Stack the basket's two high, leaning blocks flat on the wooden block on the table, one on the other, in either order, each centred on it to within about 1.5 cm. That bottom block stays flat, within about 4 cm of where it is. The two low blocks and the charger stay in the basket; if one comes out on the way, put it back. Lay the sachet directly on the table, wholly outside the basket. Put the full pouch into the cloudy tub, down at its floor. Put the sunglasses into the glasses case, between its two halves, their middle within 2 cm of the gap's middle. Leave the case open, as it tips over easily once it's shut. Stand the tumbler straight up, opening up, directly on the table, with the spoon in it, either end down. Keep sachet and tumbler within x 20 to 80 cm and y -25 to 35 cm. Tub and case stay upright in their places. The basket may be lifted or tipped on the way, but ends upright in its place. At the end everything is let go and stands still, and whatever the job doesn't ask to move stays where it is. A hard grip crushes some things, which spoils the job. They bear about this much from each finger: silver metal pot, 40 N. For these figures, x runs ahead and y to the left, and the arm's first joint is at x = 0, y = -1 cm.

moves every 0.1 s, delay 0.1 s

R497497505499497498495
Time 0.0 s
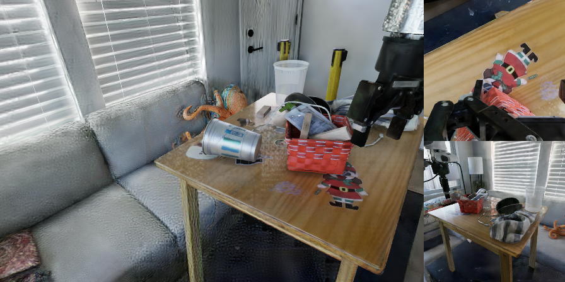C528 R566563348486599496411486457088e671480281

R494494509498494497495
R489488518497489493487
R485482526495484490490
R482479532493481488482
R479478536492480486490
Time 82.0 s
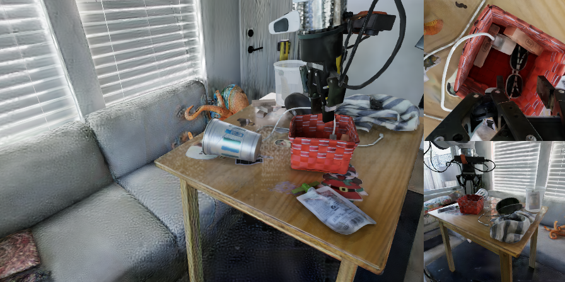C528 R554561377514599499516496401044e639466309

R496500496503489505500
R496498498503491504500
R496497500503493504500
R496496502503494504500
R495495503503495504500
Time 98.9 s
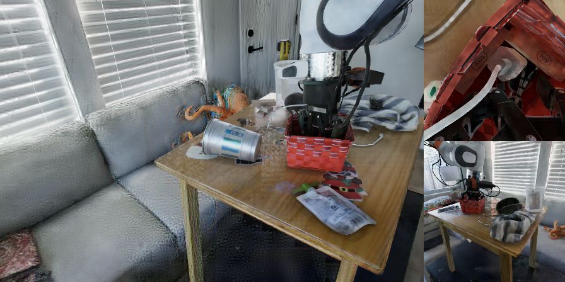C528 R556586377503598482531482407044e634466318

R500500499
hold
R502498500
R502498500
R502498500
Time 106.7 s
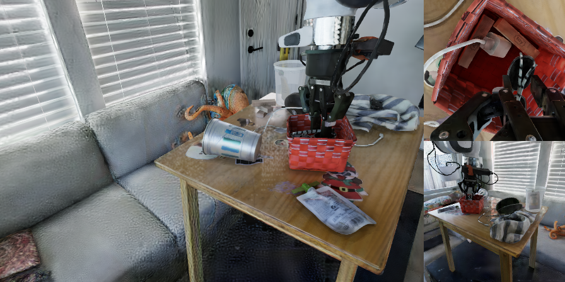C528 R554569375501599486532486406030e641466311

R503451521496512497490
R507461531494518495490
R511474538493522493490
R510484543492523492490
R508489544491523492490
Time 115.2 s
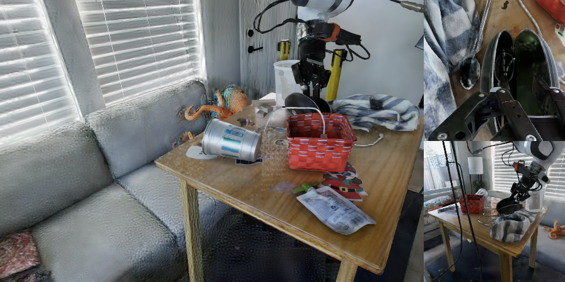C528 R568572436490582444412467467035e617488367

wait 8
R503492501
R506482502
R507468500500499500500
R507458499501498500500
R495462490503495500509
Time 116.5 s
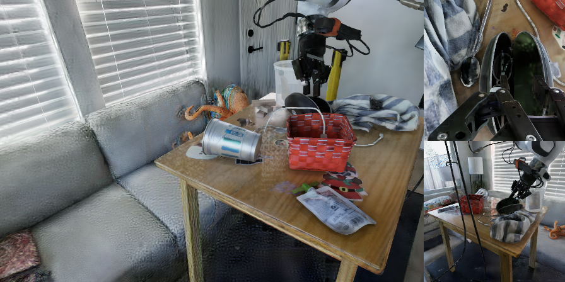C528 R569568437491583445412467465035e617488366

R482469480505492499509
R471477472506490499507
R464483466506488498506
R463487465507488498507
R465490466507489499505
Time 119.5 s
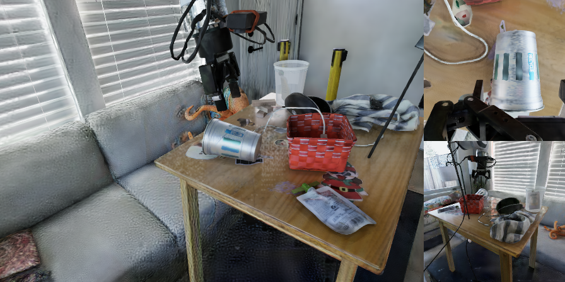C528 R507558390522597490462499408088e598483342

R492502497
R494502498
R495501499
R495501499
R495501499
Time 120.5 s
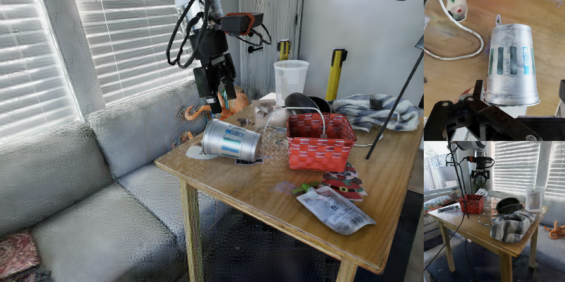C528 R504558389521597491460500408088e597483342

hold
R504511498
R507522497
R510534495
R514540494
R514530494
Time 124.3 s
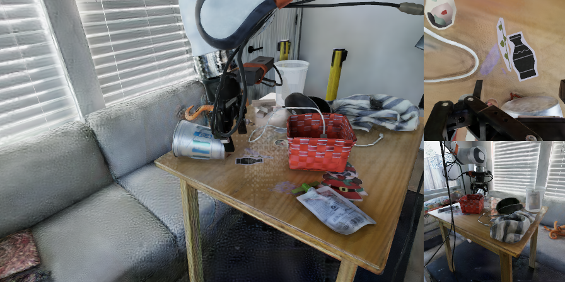C528 R510580386521597492461500408088e599481341

R474485502499483499500
R469487505499486498500
R466491507498490497500
R468496508498494497500
R472503508498495497500
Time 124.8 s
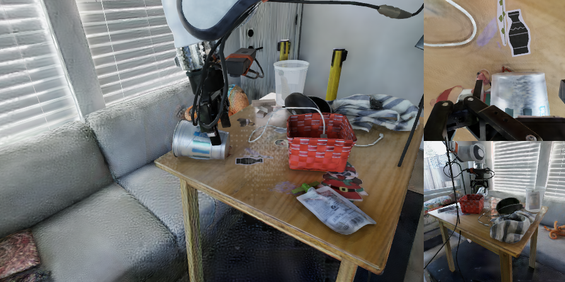C528 R500576387520598495473501404088e595485343

R477507507499496498500
R481507505499496498500
R487505503499497497500
R491504501499497497500
R494505500499497497500
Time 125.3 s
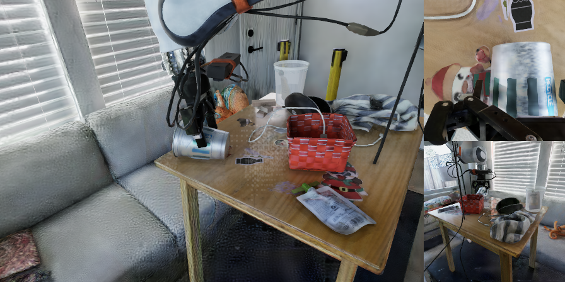C528 R493578389520598495474500403088e588492346

R496506500499497497500
R497507499499497497500
R497507499499497497500
R498505499500497498500
R499502499500497498500
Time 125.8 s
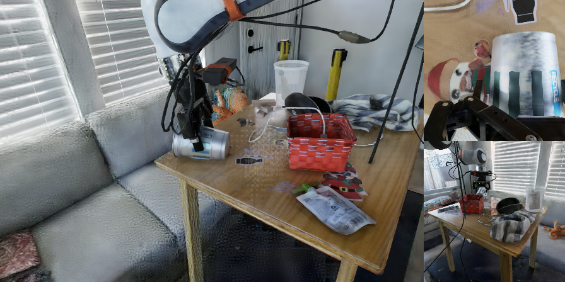C528 R491581390520598494474500403088e586495347

R500500498500497498500
R499499498500497498500
R499499498500497498500
R500499498500497498500
R501499499500497498500
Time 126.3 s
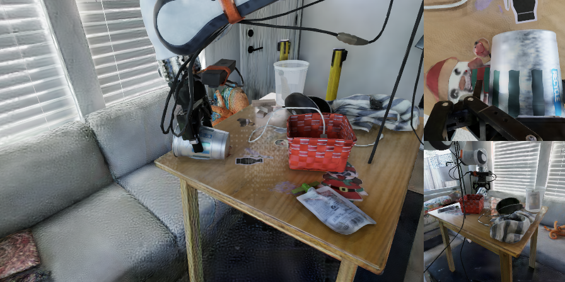C528 R491582389521598494474500403088e586495347

hold
hold
R501500502
hold
hold
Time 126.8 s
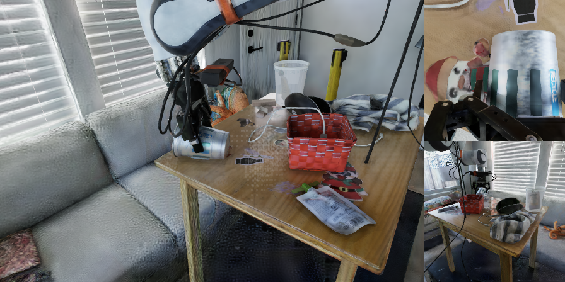C528 R491581389522597495477500403088e585496347

hold
hold
hold
R500500499500500500460
R500500499500500500460
R500500499500500500460
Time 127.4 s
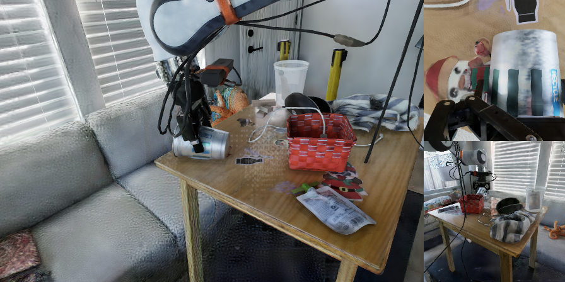C528 R491581389523597495477500403083e585496347

R501500500500500500460
R501500500500501500460
R501500500500501500460
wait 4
R500488499502502502490
R500476499504504505490
R500455500509508509490
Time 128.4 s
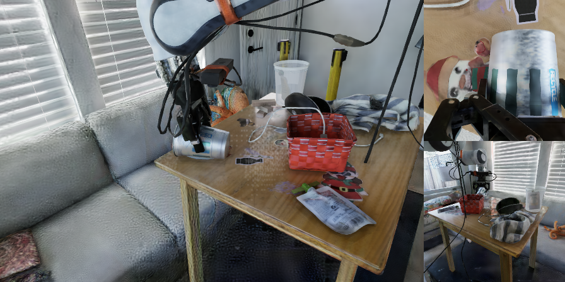C528 R491581390522597495477501403080e585495346

R500438499513511512490
R505438497516514514490
R509446495518514515490
R514464493518515515490
R518480491518515515490
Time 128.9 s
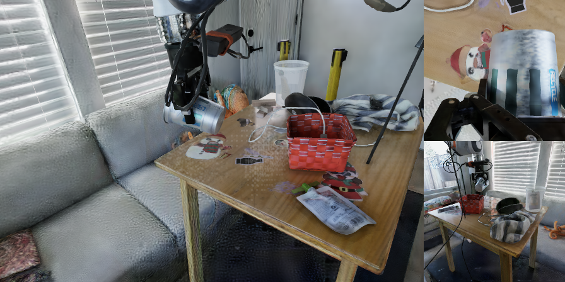C528 R488561390507599508463510408080e594485340

R520492490518515515490
R521499490518515516490
R522501489518514516490
R522501488518514516490
R522500487518514517490
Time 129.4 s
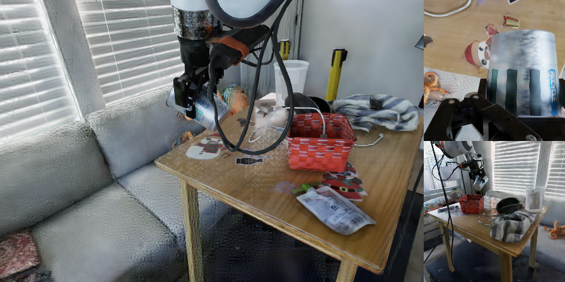C528 R491557389493595530443521420080e607474331

R521499486517514517490
R520499486517514517490
R519498486516513518490
R518498486516513518490
R517498486516512518490
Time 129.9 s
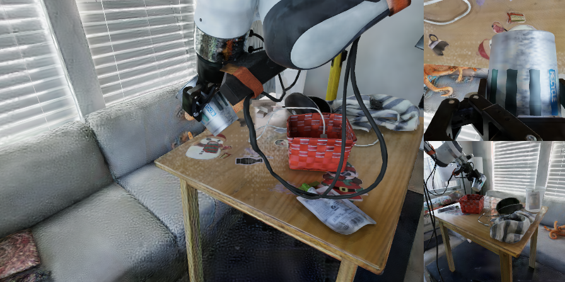C528 R496557386484583553425525438080e617469324

R516498485515512518490
R515498484515512518490
R515498483515512517490
R516498484516512516490
R516499485516513516490
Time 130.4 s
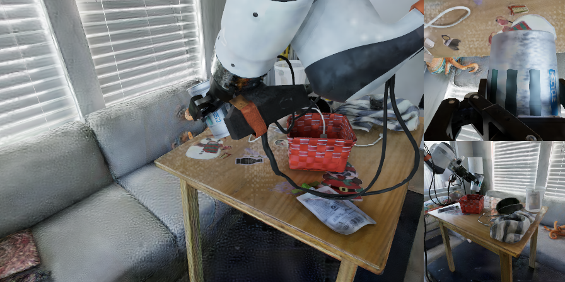C528 R500557384479566572412519457080e621468321

R516500486517513516490
R514508488517513516490
R512516490517512516490
R507529494513510513490
R502536498509507510490
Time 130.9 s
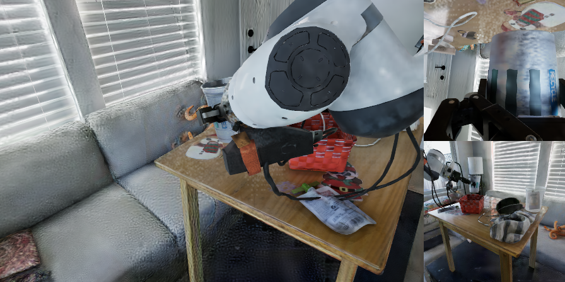C528 R505558381483544588403508477080e619468319

R499537500506504507490
R498531501505503505490
R497525499504502504490
R496520497503501503490
R495516496
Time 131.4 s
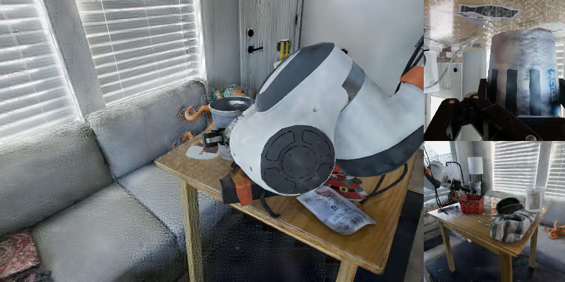C528 R506569383486536592401501485080e610471321

R495513496
R495512496
R495512496
R496513495
R496513495
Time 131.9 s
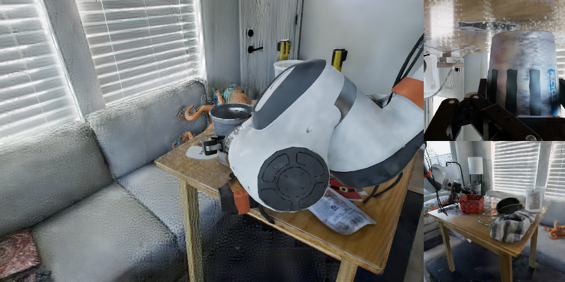C528 R506572383487535593401500486080e607473322

R496510495
R496508495
R496505495
R496504495
R496504495
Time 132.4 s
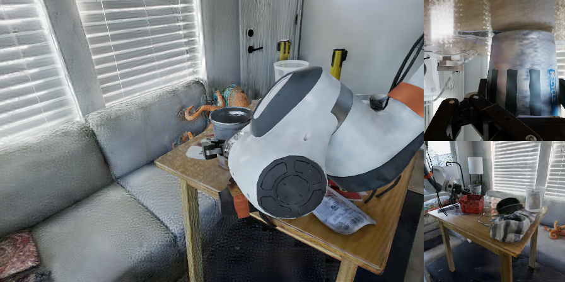C528 R506574383487535593401500486080e606474322

R497504495
R497504496
R499503497
hold
hold
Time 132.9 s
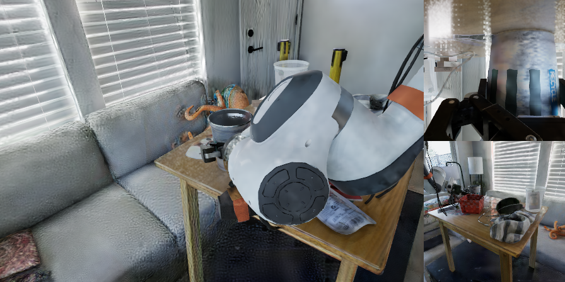C528 R505575381486534593401500485080e605474322

hold
hold
hold
hold
hold
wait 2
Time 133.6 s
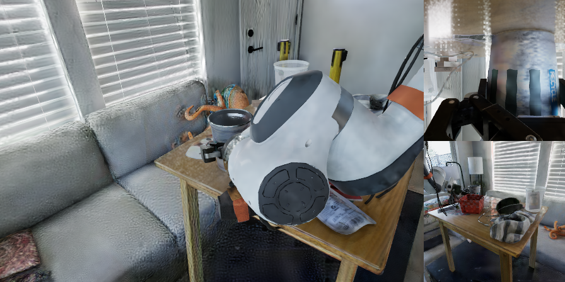C528 R505575382486534593401500485080e605474322

hold
hold
R500501500500500500514
R500501500500500500508
R500501500500500500508
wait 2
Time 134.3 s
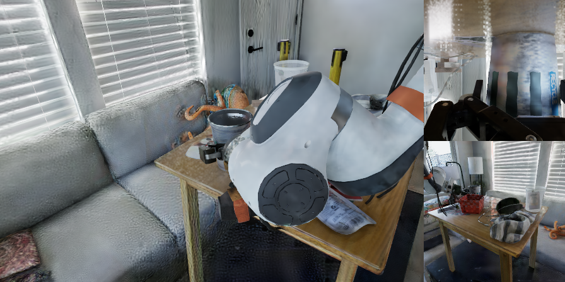C528 R505576382486534593401500485088e605474323

R499497500
R499497500
R499497500
R499497500
R499497500
R500498500
R502494488
R504490476
R507480462
R512471452
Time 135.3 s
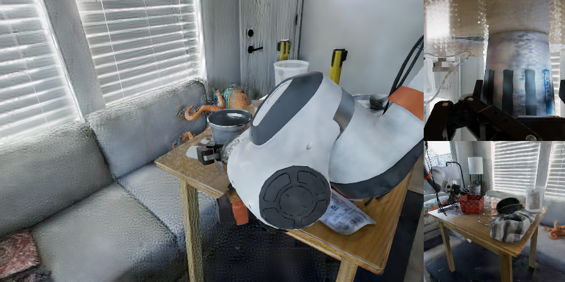C528 R504575379484534593401499483088e606474322

R514452461
R515437474
R528432496494502496500
R541435511488503494500
R550453518483502493489
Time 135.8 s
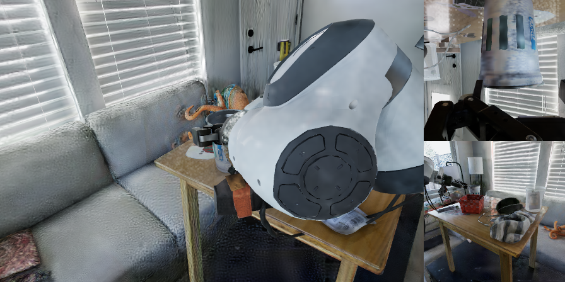C528 R506556368485535592401498485088e617469316

R554470521480501493489
R553484519480500494491
R552494517480500494490
R551499516479500495490
R546501514480500495492
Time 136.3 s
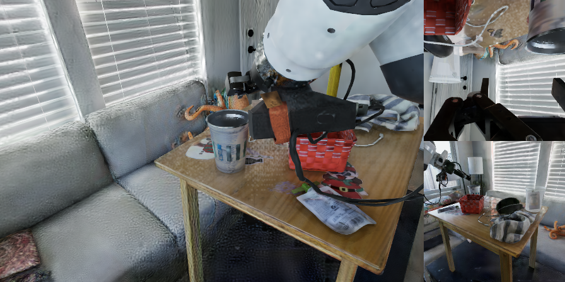C528 R522544377492554584401502489071e639466312

R546502515479499496492
R546503515479499496491
R543503513480499496493
R544503513479499496492
R543504513478499497492
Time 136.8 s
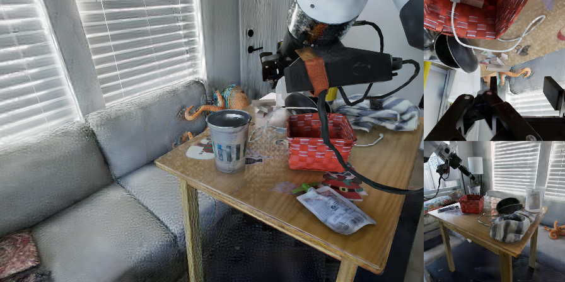C528 R538543385498572570401506491058e652467310

R541505512479499497493
R542505513479499497492
R543505513479500496492
R542505511480500496492
R542505512479500496489
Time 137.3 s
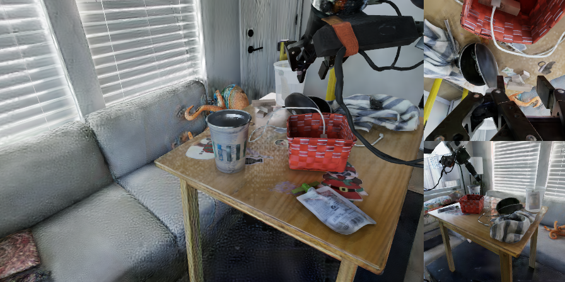C528 R553544393502586551401508491043e659468311

R542504512478500496490
R538503512479500496492
R538505513479500496486
R538507513478500496486
R536508513479500497488
